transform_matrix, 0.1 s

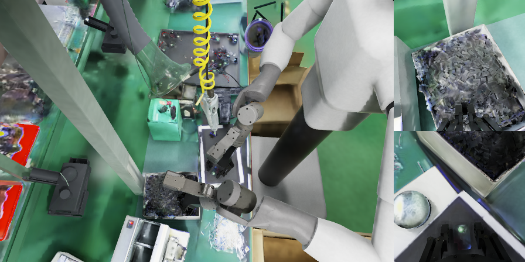R 320 167 16, 37 49 -79, 81 -59 0, 35. L 425 285 84, 58 -14 -80, -24 -97 -1, 7. Camera 364 460 893, 3 -46 -89, -100 -7 0
right matrix: 0.465 0.806 0.366 0.320 0.637 -0.592 0.494 0.167 0.615 0.003 -0.789 0.016; gripper: 0.035
left matrix: 0.780 -0.236 0.579 0.425 -0.193 -0.972 -0.136 0.285 0.595 -0.006 -0.804 0.084; gripper: 0.007

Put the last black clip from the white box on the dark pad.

right matrix: 0.466 0.806 0.365 0.320 0.638 -0.592 0.493 0.167 0.614 0.003 -0.789 0.016; gripper: 0.036
left matrix: 0.778 -0.238 0.581 0.425 -0.195 -0.971 -0.137 0.284 0.597 -0.007 -0.802 0.085; gripper: 0.000
